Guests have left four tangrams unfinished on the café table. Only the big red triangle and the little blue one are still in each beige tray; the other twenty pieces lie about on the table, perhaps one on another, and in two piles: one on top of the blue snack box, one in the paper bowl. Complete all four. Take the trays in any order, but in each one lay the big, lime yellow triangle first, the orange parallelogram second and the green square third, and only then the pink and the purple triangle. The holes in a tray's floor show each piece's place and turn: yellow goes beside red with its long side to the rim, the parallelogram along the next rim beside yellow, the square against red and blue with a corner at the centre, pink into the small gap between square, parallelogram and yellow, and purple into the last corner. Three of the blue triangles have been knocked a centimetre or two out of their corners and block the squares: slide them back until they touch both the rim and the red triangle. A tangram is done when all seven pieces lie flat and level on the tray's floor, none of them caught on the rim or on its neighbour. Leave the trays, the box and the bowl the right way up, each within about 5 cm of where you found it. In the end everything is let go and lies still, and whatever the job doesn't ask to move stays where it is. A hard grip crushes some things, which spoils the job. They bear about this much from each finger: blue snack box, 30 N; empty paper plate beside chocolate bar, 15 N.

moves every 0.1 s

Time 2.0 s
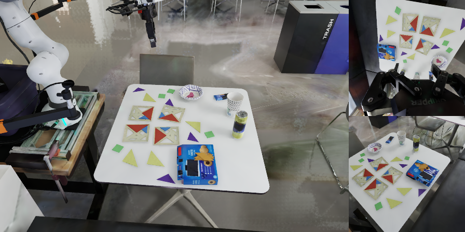C541 R476628505515596478495523597088e346564509

R498507504501503500485
R496514508502506501485
R492530517503512502487
R490544526505517502500
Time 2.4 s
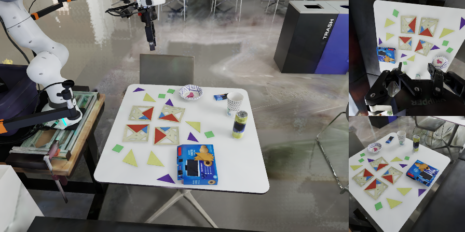C541 R475632507512597478502522598073e347564509

R487558534506522503500
R485568538506525503500
R484572538506527504500
R484574538506527504500
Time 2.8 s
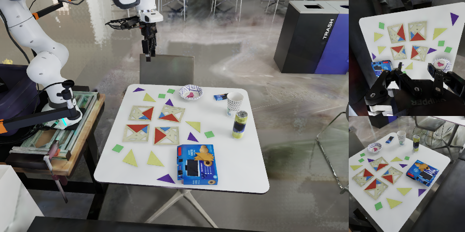C541 R470652517503598481524518595073e351563511

R485574537505527504500
R486574536505527504500
R486574536504527504500
R486575535503527504500
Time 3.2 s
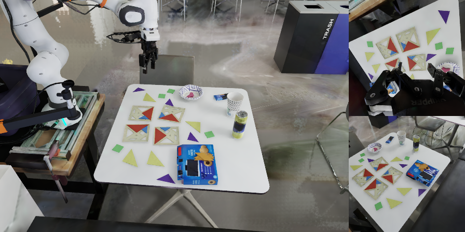C541 R465675528495599484547516587073e361564511

R486576534503526505500
R487577534502525505500
R488578533502524505500
R489578532501523505500
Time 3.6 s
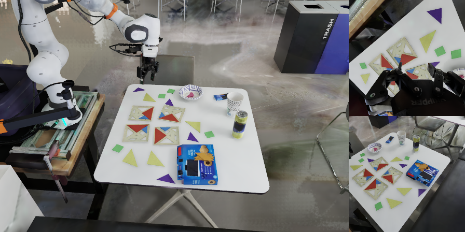C541 R460698537486598489566518573073e376566511

R490579529500521505500
R491581527500520505500
R494574523499516504500
R497567518499513504500
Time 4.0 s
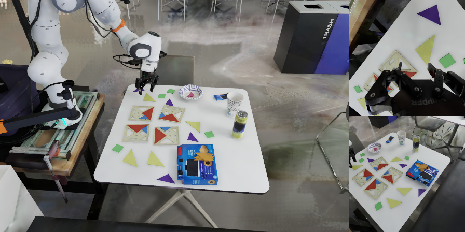C541 R456721545480598492577521560073e393572511

R502549512499509502500
R506534508499506501500
R509518504496519499500
R509507502492533497500
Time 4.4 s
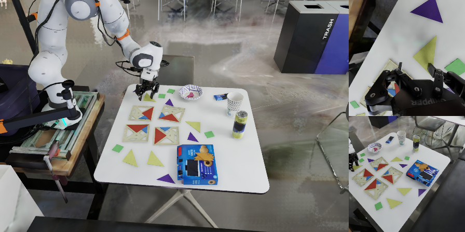C541 R455732547477597493584523548073e403578512

R508501502492529497500
R506498503495518498500
R505498504498509499500
R504498502499505500500
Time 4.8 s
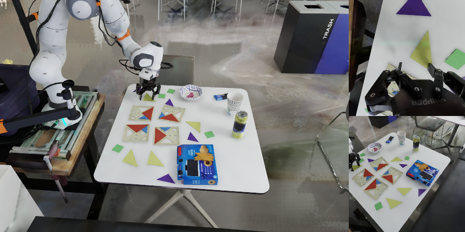C541 R456732547478597492592524531073e403579513

R504498501500504500500
R503498501
R503499502
R501499502
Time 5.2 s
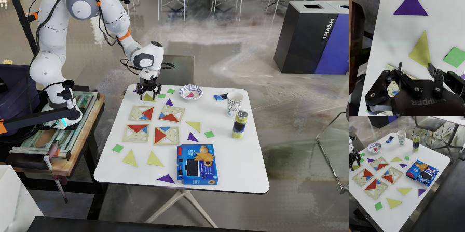C541 R457732547478597493593523529073e403579513

hold
hold
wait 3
R500497499
R501493500
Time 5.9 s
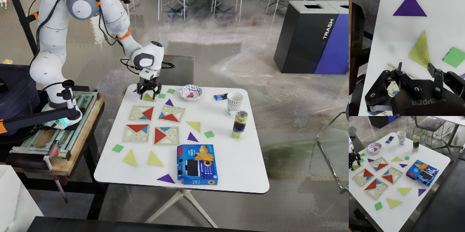C541 R457732547478597493593523528073e403579513

R501492501501497499500
R501491502502494498500
R501491505505487495500
R501492509508481492500
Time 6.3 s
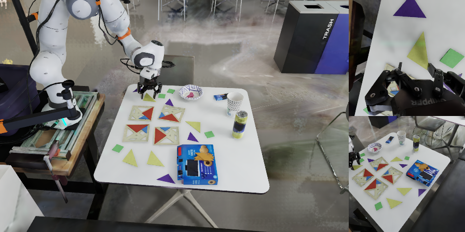C541 R458731549480598494592521534073e403578513

R500493510509479490500
R496495508509478489500
R495495503507482490500
R495495500505485492500
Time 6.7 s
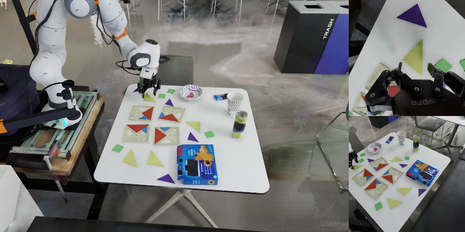C541 R459731553488599499586511551073e401577513

R496495497503493494500
R496494496501500495500
R497495495501501496500
R496495495500501497500
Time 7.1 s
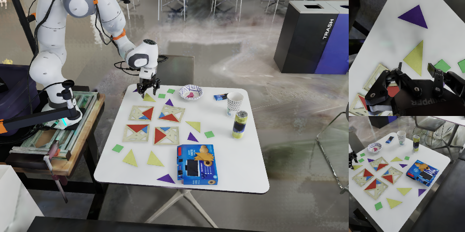C541 R459730553490600501585508552073e400577513

R497495495
R497495496
R497495496
R497495496
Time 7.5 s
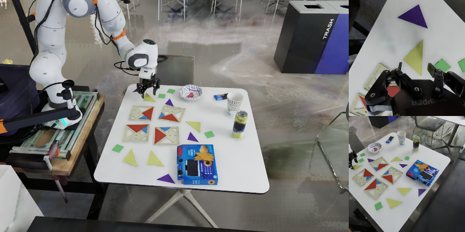C541 R459730553491600501585508552073e400576513

R497496496
R497497497
R498498499
hold
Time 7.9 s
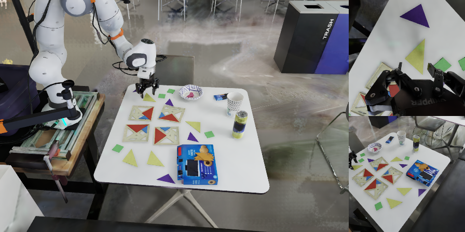C541 R458729552493600500585506552073e398575512

hold
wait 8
R501497501
R501493501
R502492493
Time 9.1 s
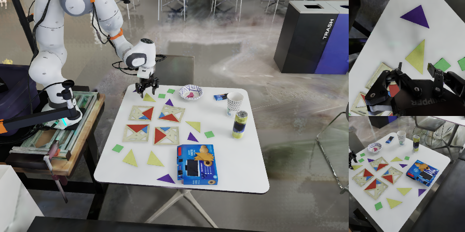C541 R458729552493600501585506552073e398575512

R503491485
R503491465
R503492449500499500500
R502493432
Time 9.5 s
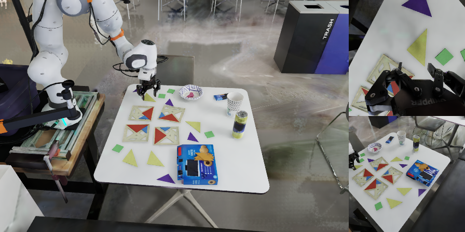C541 R461728543494600501586505551073e397574509

R502494422
R502494417500498499500
R502494417
R502495419
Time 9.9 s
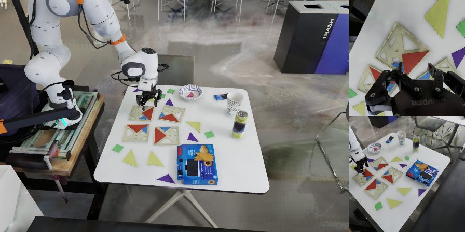C541 R463727517494600500586505552073e394573502

R502495420
R502495421500498498500
R503495422
R504496422
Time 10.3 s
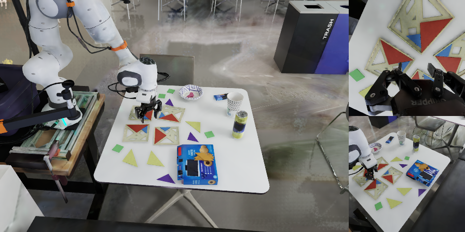C541 R464727492495600499586505552073e393572496

R506496422
R509496421
R511499421501498499500
R511503422
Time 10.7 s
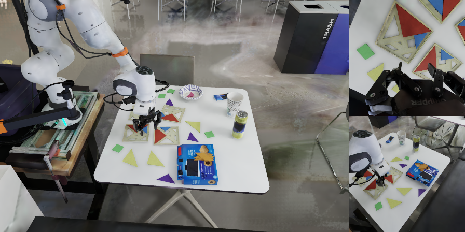C541 R465725467498600497585503552073e392573489

R511506422502498501500
R512511422502498501500
R513515422502498501500
R512522432503498501500
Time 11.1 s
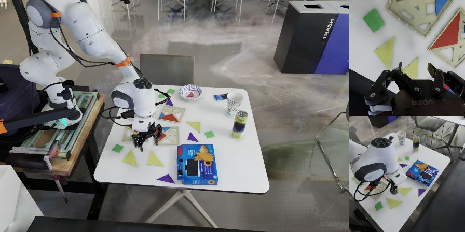C541 R467726442500600496585502552073e395577480

R511527442503498502500
R510529464503498502500
R508528482503498502500
R507520495502500502500
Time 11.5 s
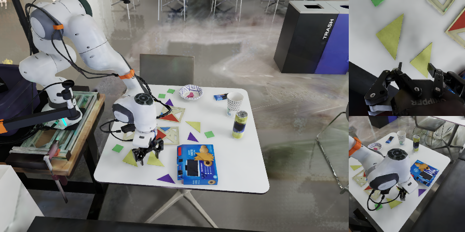C541 R468733431499600498585502552073e399583473

R506512499502501501500
R506505499
R505501499
R505501499
